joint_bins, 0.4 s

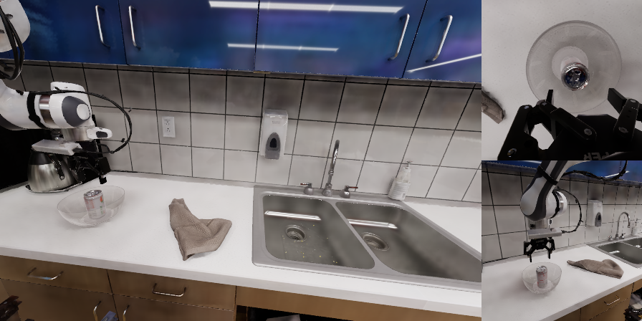R joints 21 31 3 -111 -3 143 27, 576 253 147, 3 -1 -100, 6 100 0, 87. Camera 34 -348 461, 95 7 -31, 9 -99 6

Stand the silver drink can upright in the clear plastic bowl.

128 129 128 127 128 129 127 255
